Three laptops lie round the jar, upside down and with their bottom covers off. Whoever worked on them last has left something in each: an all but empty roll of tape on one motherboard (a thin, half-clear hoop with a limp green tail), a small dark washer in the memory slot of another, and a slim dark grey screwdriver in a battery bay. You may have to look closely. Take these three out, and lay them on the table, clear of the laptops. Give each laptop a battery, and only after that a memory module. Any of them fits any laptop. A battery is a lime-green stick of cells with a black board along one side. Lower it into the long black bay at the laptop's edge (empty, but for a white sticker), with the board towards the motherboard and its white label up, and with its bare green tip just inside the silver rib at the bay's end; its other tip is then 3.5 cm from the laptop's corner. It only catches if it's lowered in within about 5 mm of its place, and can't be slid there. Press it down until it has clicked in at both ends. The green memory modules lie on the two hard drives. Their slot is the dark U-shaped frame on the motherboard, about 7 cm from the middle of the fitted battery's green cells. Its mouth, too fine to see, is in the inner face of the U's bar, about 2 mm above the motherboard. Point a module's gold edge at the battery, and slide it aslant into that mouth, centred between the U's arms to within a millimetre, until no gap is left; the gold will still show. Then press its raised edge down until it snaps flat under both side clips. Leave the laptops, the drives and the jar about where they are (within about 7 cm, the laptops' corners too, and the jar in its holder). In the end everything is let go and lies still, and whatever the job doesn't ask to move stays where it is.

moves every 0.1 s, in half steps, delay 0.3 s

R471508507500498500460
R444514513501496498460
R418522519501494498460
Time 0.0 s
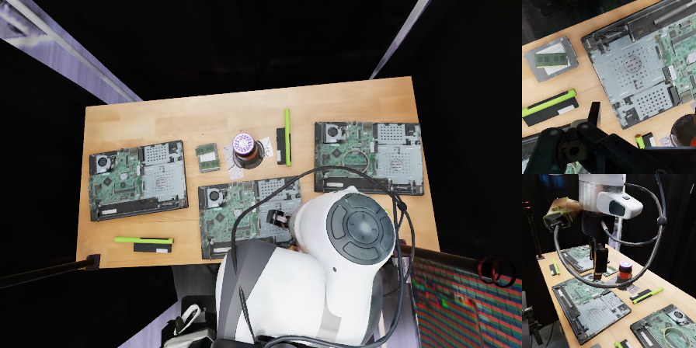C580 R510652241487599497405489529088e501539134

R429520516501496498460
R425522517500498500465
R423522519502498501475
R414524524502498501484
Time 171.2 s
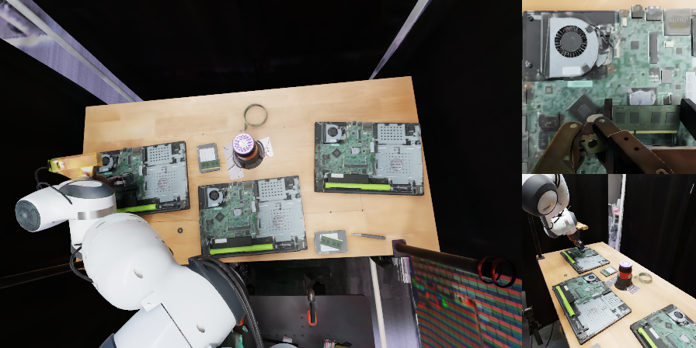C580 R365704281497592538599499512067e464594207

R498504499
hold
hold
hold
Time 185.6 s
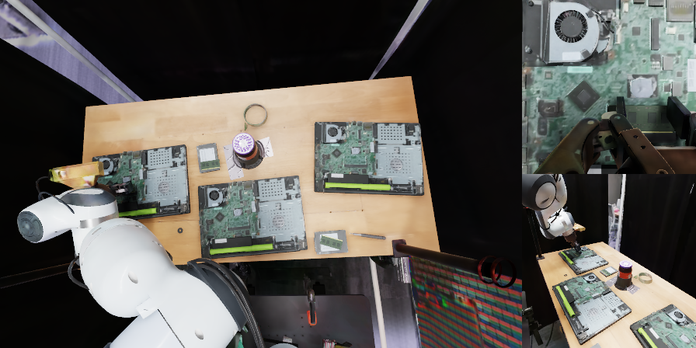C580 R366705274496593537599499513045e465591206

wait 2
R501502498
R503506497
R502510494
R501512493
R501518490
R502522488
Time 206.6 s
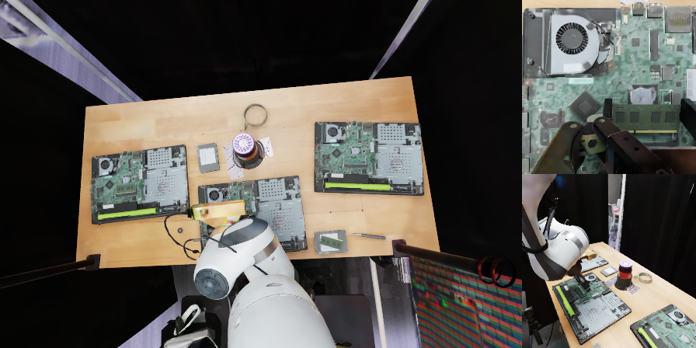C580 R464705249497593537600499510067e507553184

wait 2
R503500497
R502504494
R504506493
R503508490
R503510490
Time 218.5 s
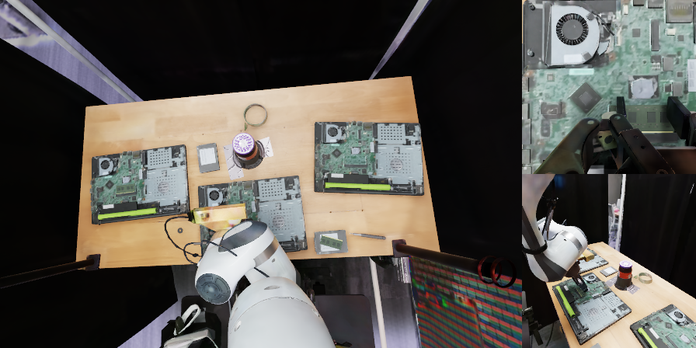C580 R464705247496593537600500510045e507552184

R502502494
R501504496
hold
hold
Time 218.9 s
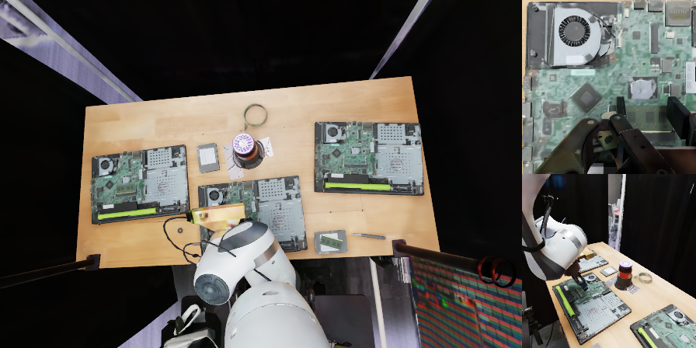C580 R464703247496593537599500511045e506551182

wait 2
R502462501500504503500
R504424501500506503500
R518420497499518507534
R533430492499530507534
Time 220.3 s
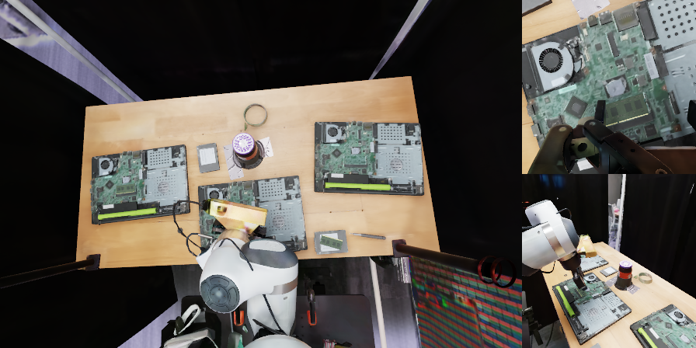C580 R472693245497594533596512476079e503544168

R545500478491556516500
R545500478493556515500
R546500476491554513500
R545500475491552513500
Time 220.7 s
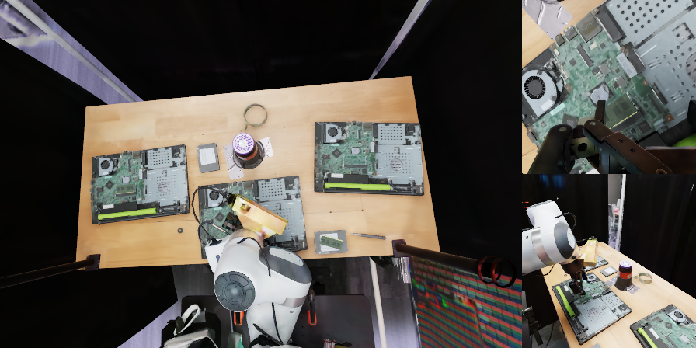C580 R478693244496595530584519449079e504544166

R545502475492550512500
R543502474491550511500
R540502474490550512500
R536500476490550512500
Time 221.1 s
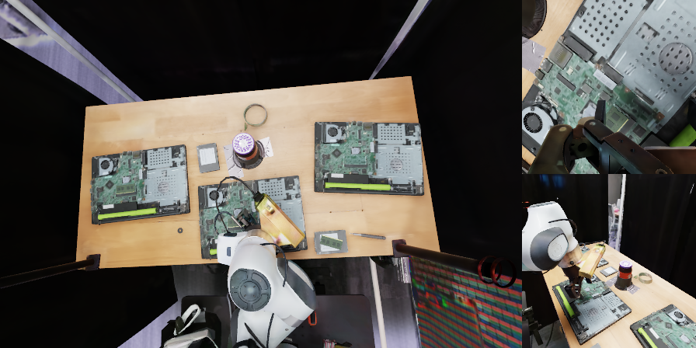C580 R485693243497596528563523426079e502543163

R532500475488548514500
R532502472488548514500
R530504471486550514500
R530506471486550514500
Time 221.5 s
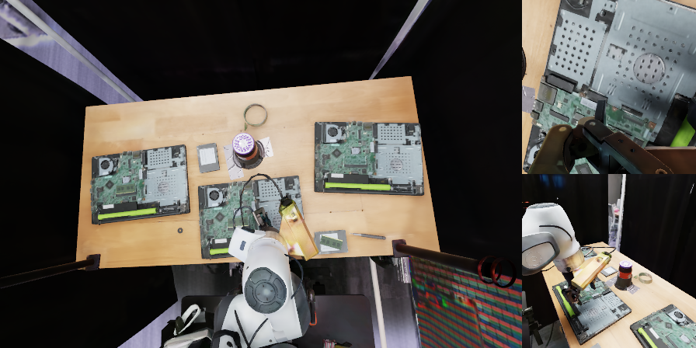C580 R493693241498597526538525411079e500542160

R532506472484550513500
R530506473484554513500
R529504472486556514500
R532504475486558514500
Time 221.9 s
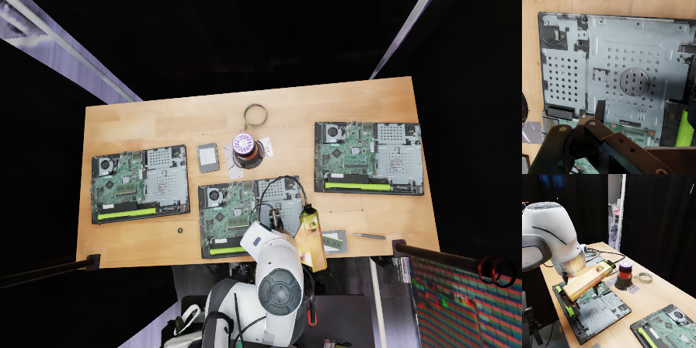C580 R499693239498597524513524404079e499541158

R535504474486558514500
R535504474484558513500
R534504476485558511500
R532504478485558511500
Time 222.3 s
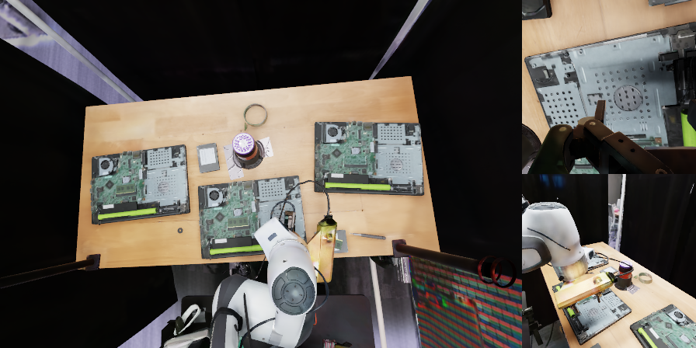C580 R505693237499598521485520403079e500541157

R534504479485558511500
R532504480485556511500
R532502480485556508500
R533502483485556508500
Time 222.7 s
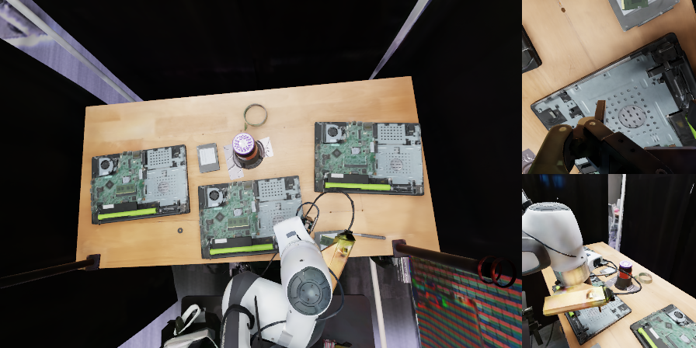C580 R511693235499598518457516411079e501541156

R533502483485556508500
R533504483485556508500
R533504483485556508500
R534504484485556508500
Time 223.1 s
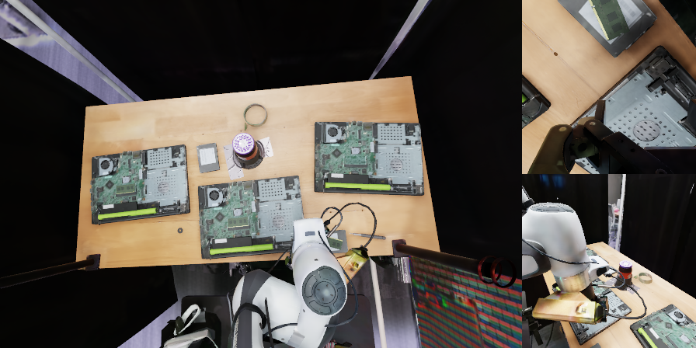C580 R518693232499599515433511427079e502540155

R534504484484556507500
R536504483485556505500
R536504483485558505500
R536506483485558505500
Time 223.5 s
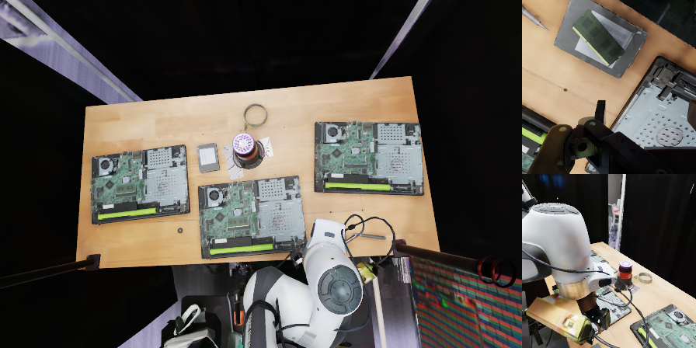C580 R524693230499599512414505449079e503540154

R536506483483558504500
R537506481483556504500
R538508483483556504500
R538508483483556504500
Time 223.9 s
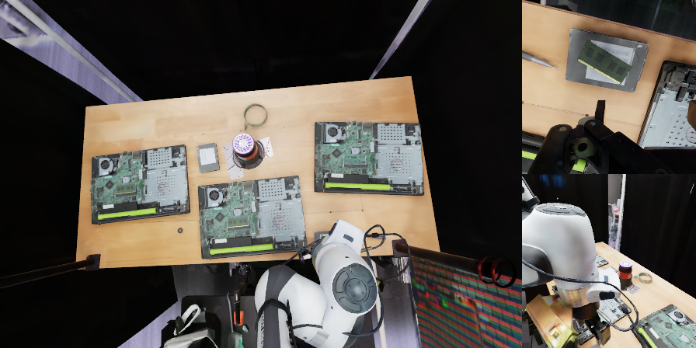C580 R529693229499600510403502475079e504540154

R538514483483554504500
R536522483485552503500
R526534485485538503500
R516544487486524501500
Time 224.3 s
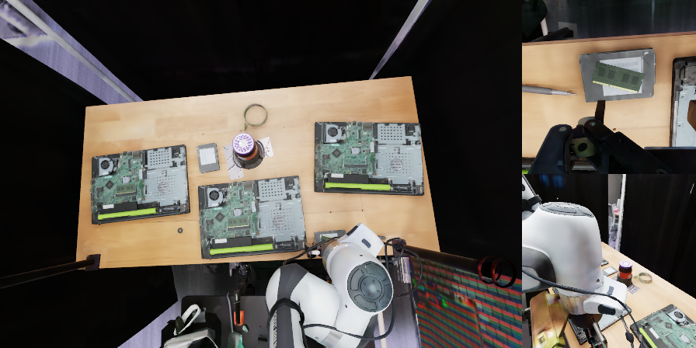C580 R535693227500600507400500504079e505540154

R508548491487514502500
R505546497490508502500
R504542498490506502500
R506540500492504501500
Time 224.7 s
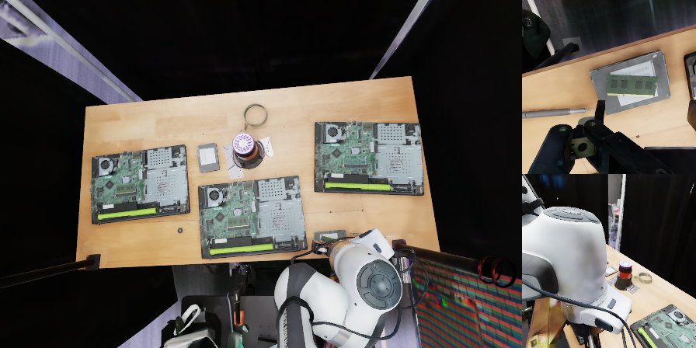C580 R539695225500600505402499522079e507541156

R506538500492504501500
R506538500492504501500
R504534498492504501500
R504528498492502501500
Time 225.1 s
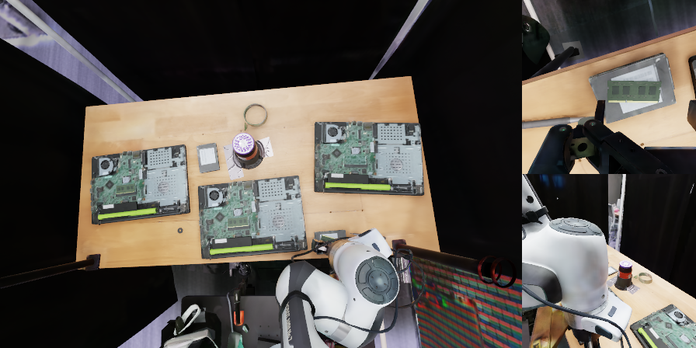C580 R539698225500600504403499524079e509542160

R503522497493502502500
R503518497493502502500
R503516497493502502500
R501516498493500502500
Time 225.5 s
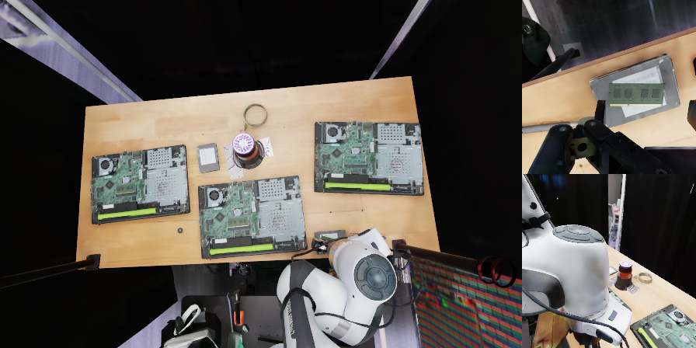C580 R539700225500600503403499525079e511543163

R500516497494500500500
R498512499
R496508499
R497502500
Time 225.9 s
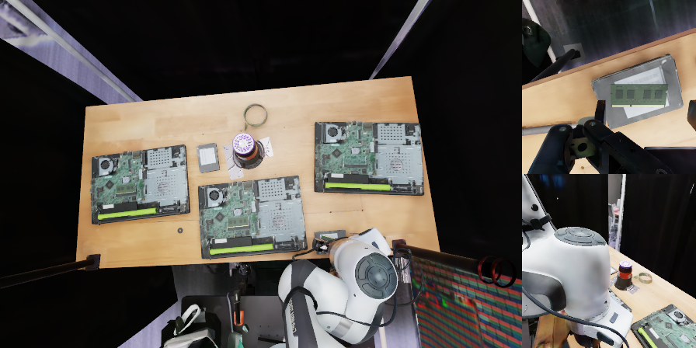C580 R540702225500600502403499525079e512543164

hold
R498496499
R498496499
R500496497
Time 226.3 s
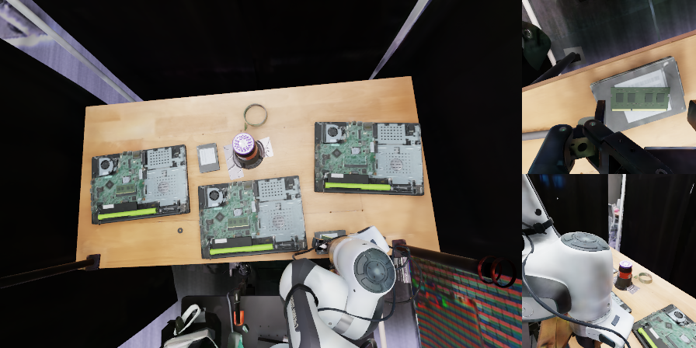C580 R540703225500600501403499526079e513544166

R500496497
R500496497
R500496497
R500496497
R500496497
R500496497
R500496497
R500496497
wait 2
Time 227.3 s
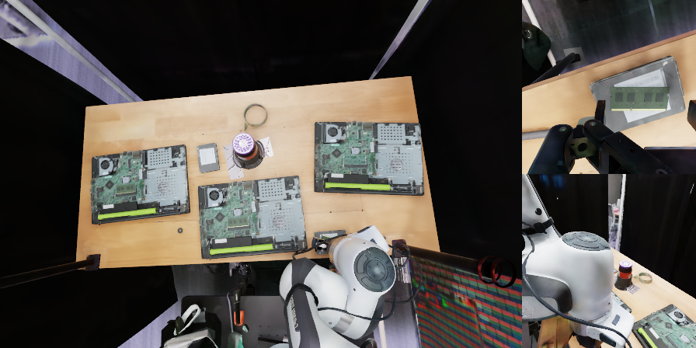C580 R540703225500600500403499526079e513544166

hold
hold
hold
hold
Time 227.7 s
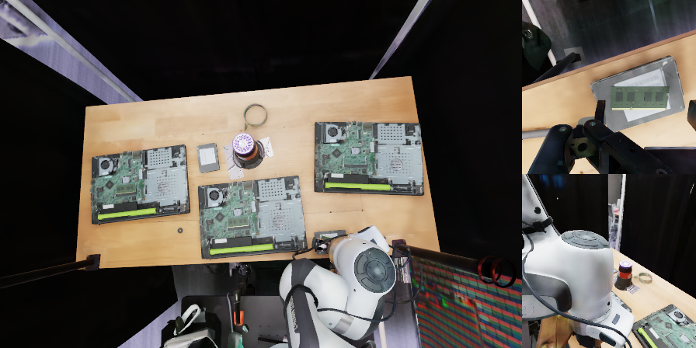C580 R540703225500600500403500526079e513544165

hold
R499514502
R500528500
R499538502
R500548503
R503544505
R503544505
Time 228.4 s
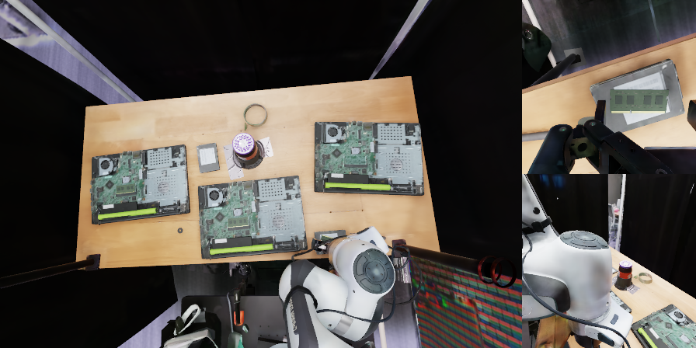C580 R539703224500600500403500525079e513544165

R504540508
R504534511
R504534514
R505534515
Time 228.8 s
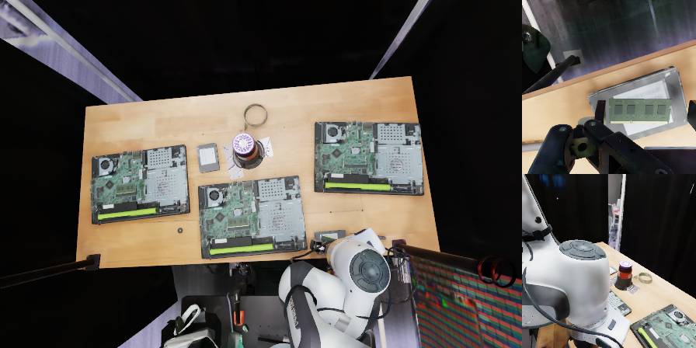C580 R539707223500600500403500525079e515546169

R505530515
R504530517
R503528515
R503526515
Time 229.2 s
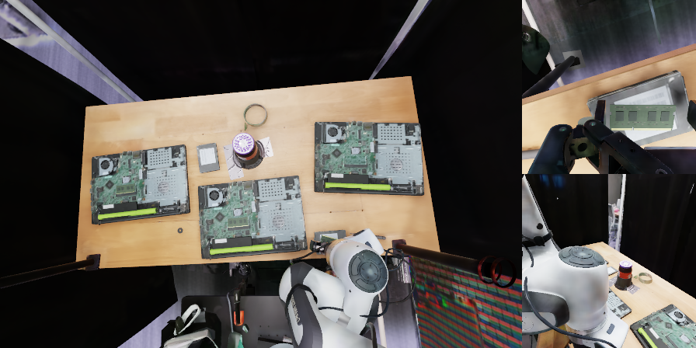C580 R539710222499600500403500525079e517547171

R503524515
R503522515
R503518515
R503518515
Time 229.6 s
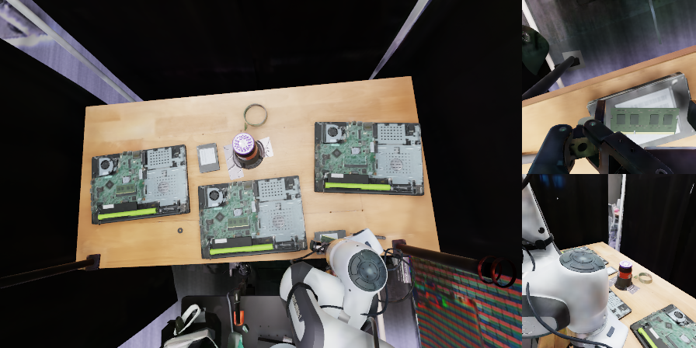C580 R539711222499600500403499525079e518548173

R503516515
R503516515
R502516513
R502512510
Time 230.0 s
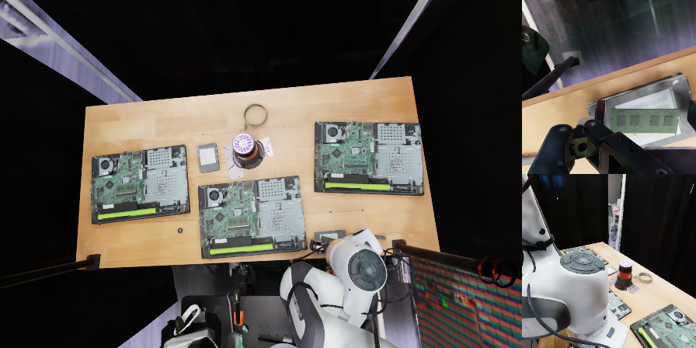C580 R539712222499600500403499525079e518548174

R500508506
hold
hold
R501496498
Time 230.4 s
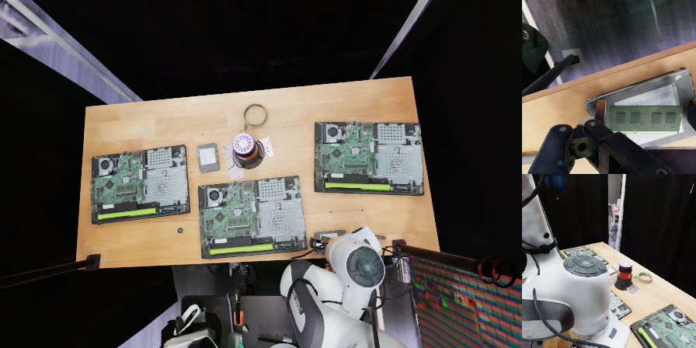C580 R539714224500600500403500525079e519550176

R500496497
R500496497
R500496497500500500494
R500496497500500500494
R500496497499500502490
R498500493
